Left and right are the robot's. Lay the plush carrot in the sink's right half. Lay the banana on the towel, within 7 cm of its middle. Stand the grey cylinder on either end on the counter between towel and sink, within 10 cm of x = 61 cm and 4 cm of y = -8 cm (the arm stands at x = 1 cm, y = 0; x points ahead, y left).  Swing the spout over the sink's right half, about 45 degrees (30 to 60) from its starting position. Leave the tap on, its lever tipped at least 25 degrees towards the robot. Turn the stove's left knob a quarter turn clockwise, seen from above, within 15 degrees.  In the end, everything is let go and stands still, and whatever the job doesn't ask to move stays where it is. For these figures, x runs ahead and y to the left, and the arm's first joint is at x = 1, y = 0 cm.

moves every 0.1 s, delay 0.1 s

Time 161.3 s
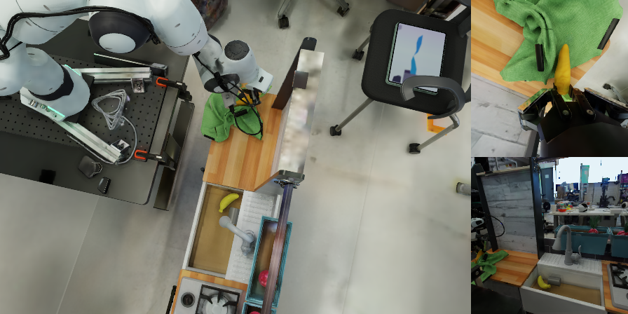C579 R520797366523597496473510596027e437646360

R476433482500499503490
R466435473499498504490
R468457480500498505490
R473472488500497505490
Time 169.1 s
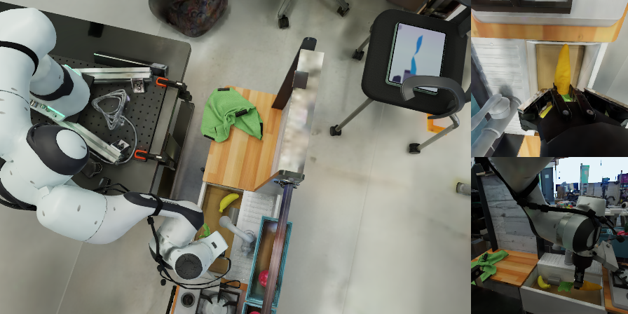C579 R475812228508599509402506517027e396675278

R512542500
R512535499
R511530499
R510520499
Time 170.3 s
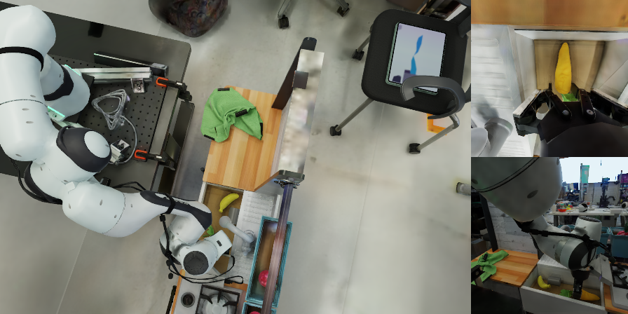C579 R479826228508599509402507517048e401690282

hold
hold
hold
hold
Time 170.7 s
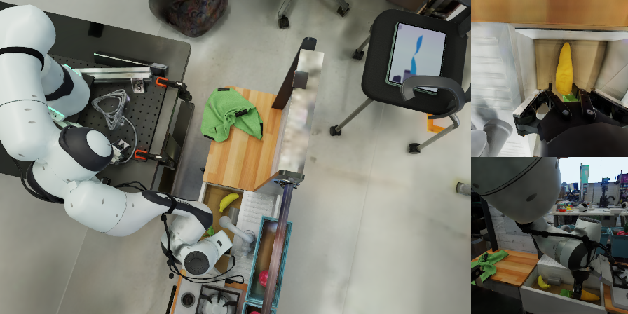C579 R479827228508599509402507517048e401691283

hold
R499487500
R498476499
R496452497
R493432497
R492416500e486415487
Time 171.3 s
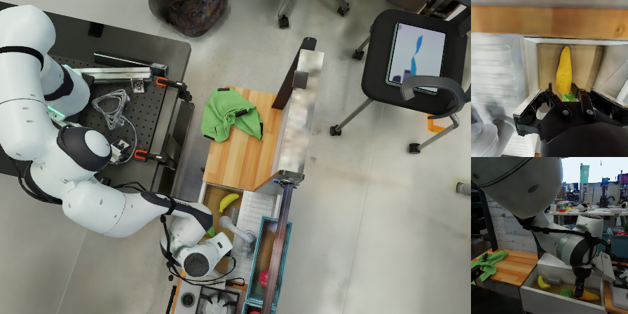C579 R480822226509599508402508516048e401687282

R491408504e484409491
R489430511
R494442515502504496500
R501452517502508489500
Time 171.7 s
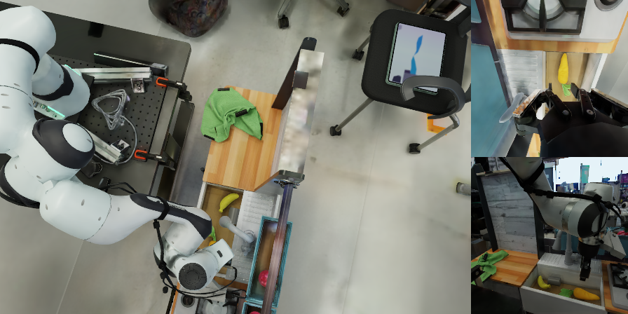C579 R481800221510599507402509517048e398670280

R511457517502512483500
R518456515502514479500
R523454515501516477500
R527452515501516477500
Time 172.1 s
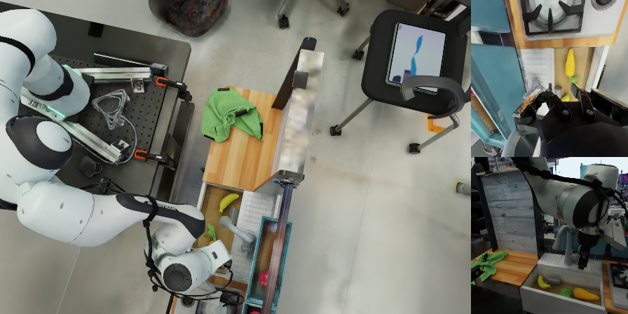C579 R486789222527596507406524526048e393661278

R528451516501517477500
R529450516502516476500
R519462515502512483500
R508474514502508490500
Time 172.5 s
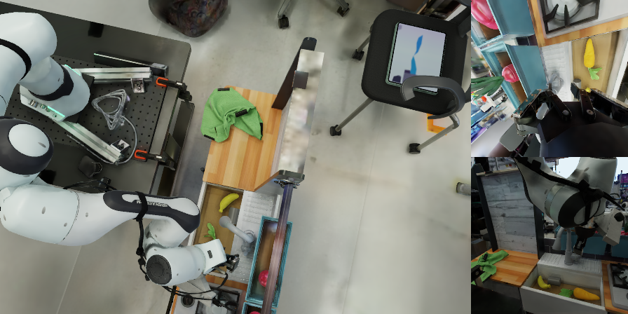C579 R496777223549587502419545538048e386658276

R501484511501505495500
R499488510501504498500
R500488509500503498500
R500488508500503498500
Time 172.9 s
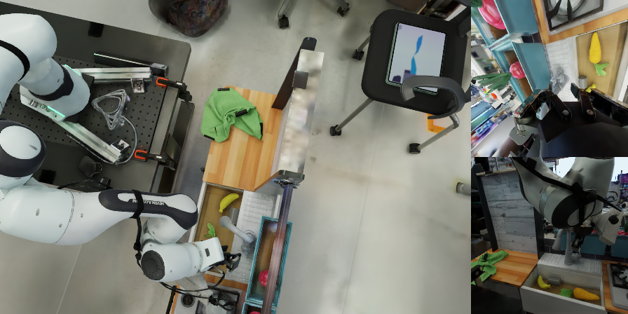C579 R497775224554584500423549542048e384657275

R499490508
R497493508
R497497506
R498500503
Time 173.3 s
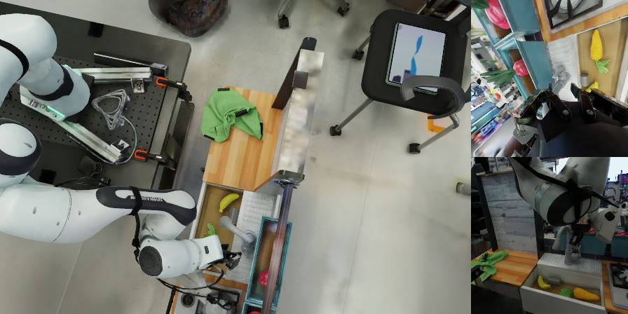C579 R497772226555584499425550544048e383655276

hold
R500502499
R501502498
R501502498
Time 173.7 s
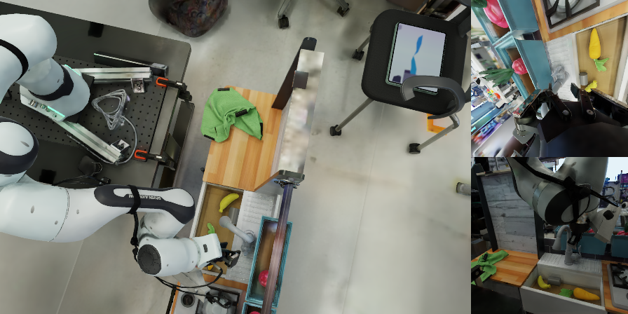C579 R497772227555584500425549543048e382654276

R501502498
R502502498
R502502498
R502502498
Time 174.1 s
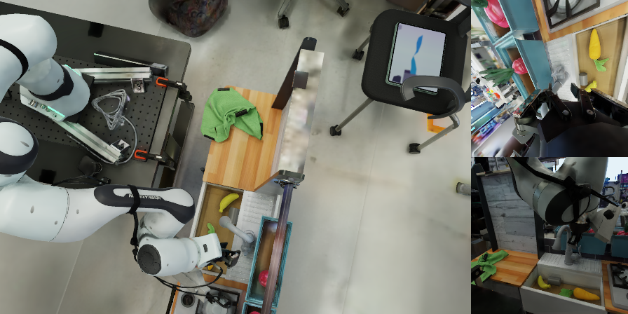C579 R497772227555584499424549543048e383655276

R502502498
R509507496
R516512494
R525521491
R532528490
R527533491
R519534493
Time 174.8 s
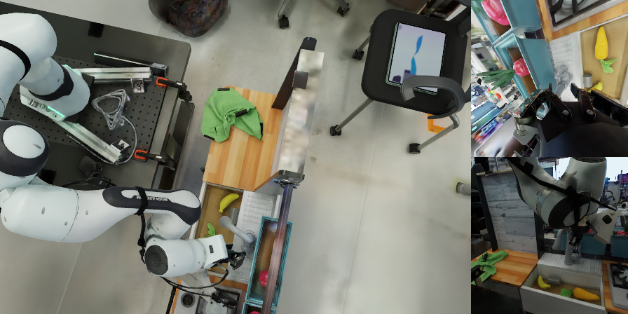C579 R502775225556583499425551543048e386659276

R511534493
R505532493
R503523493
R502515495
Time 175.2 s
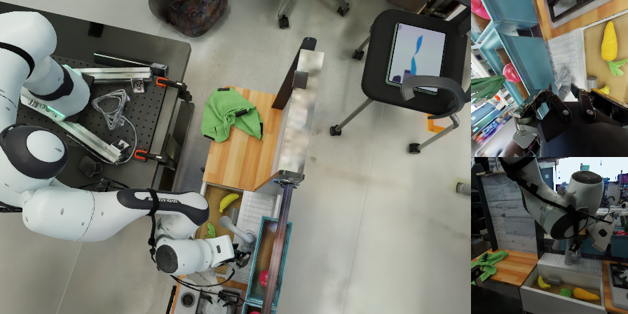C579 R505784225556583499426550545048e390667276

R499509496500498502500
R496505498499497502500
R490506500499497502500
R484507502500497502500
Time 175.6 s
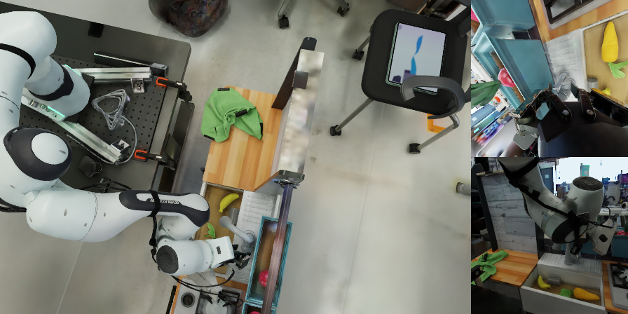C579 R505786224556583498427550545048e390670276

R480508504500497502500
R476508506500497502500
R475509508499497502500
R474508509499496501500
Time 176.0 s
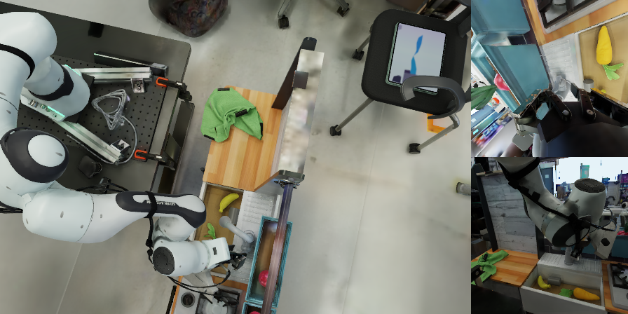C579 R501788224555583499426549546048e388670275

R480505509499496501500
R485502508499496501500
R486488506499496501500
R485475505499496501500
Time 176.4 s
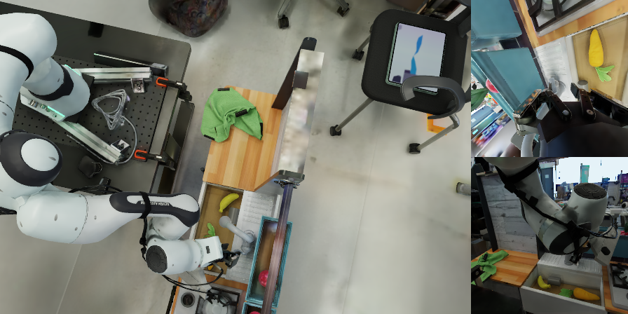C579 R497790224555583499426549546048e385669274

R477468496497494505471
R468465487496492508471
R465470485496490510473
R460479480496488514483
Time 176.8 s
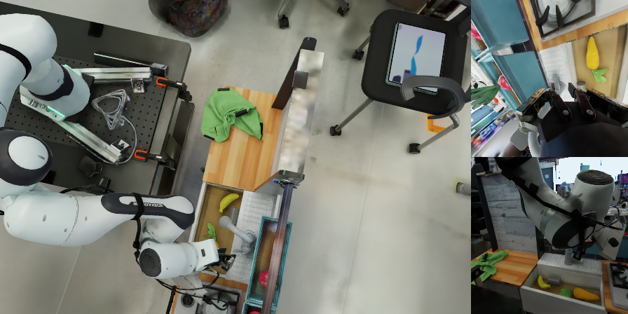C579 R493783221554584498425549543031e382664274

R459487477495487516493
R459493474495486518500
R461495469494486518500
R463495465494486518500
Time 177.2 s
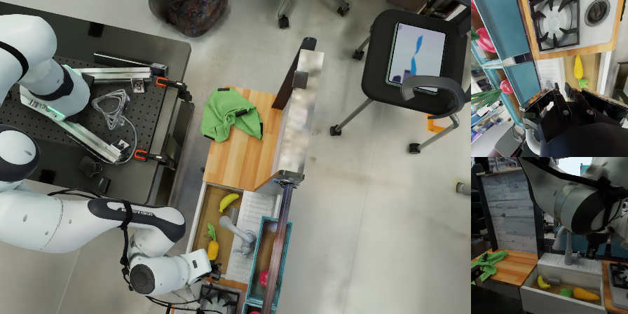C579 R482779213543590498415541534019e380658274

R466495464494486518500
R468495464494486518500
R469494464494486518500
R471494466495486516500
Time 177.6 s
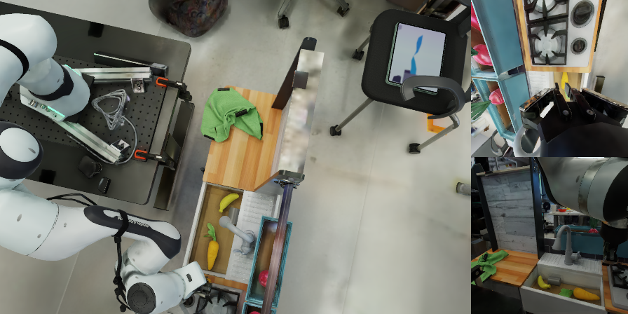C579 R470778201526596496406526521019e382656275

R478495475496489513500
R481496479497490511500
R484497482498491510500
R485498484498491510500
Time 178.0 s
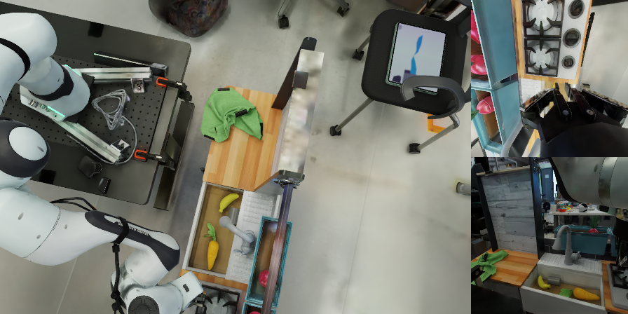C579 R464777194517598493403518514019e384657276

R487499485499492508500
R490500488499493507500
R492501490500493506500
R493502492500494506500
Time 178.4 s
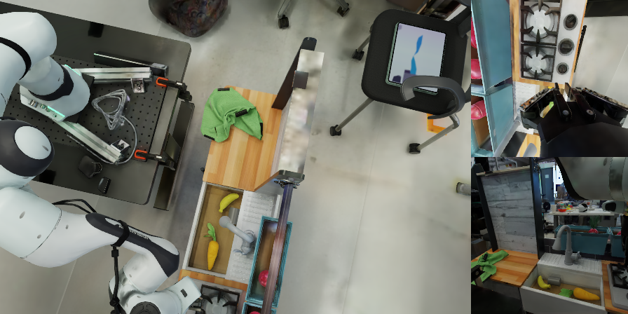C579 R460776190511599491401512509019e385657276

R494502492500494505500
R494502492500494505500
R494502493501494505500
R496502495501495504500
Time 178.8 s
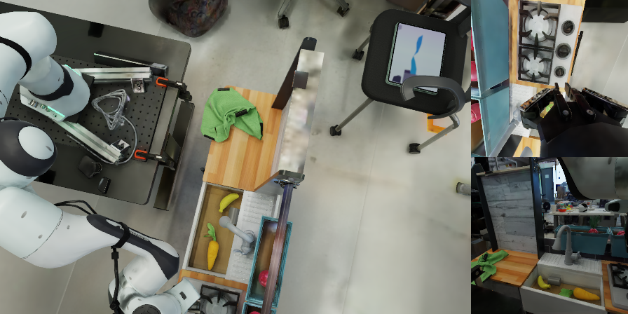C579 R458776187507599490401508506019e386658276

R498502498502496503500
R500503500502496502500
R500503500502496502500
R500503501502496502500
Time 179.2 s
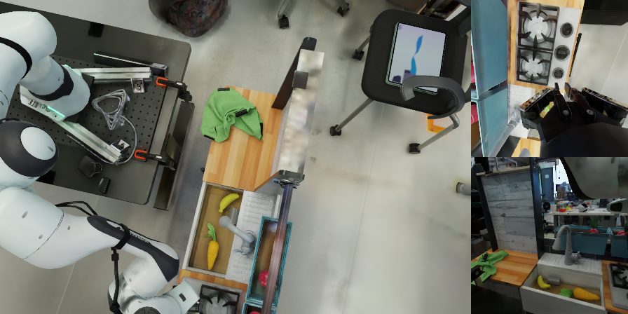C579 R457776186507599490400507506019e386659276

R500502501502497502500
R501502501501497502500
hold
hold
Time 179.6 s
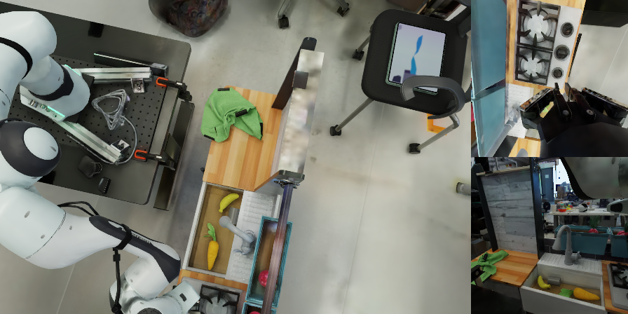C579 R457776186505599490400505503019e387660276

hold
hold
hold
hold
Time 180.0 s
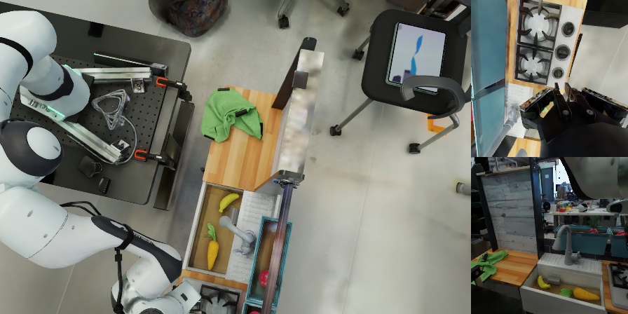C579 R458777186505599491400505502019e388660276

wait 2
R500507499
R500515497
R500529494500499500500
R501541491500498500500
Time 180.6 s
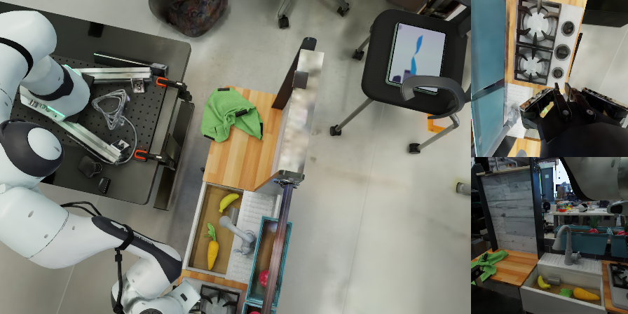C579 R457778186504600491400505502019e388662276

R502537491
R503539489
R504539487499498499500
R504532488
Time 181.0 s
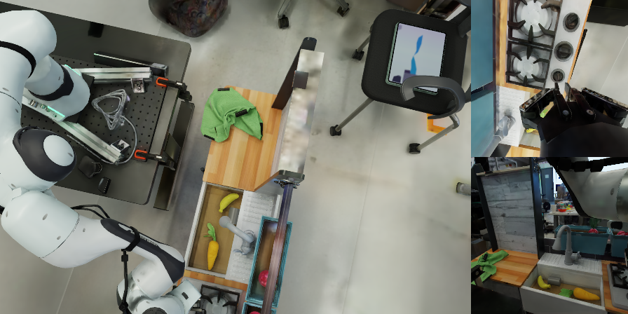C579 R457789185504600492400504500019e390671276

R504526490
R503520491
R503515492
R502509493
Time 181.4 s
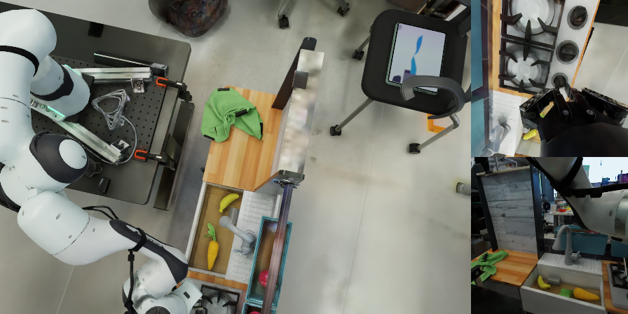C579 R457797184505600492400505499019e391681276

R502505495
R501503496
R500501497
R500500498500501500482
